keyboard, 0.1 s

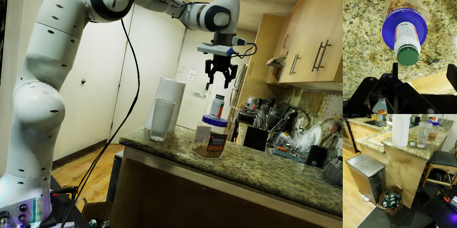R 215 25 1014, 19 95 25, -75 -3 67, 71. Camera 344, 4 19 98, 97 -22 0

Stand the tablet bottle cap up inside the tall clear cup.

> d1 s1 x1
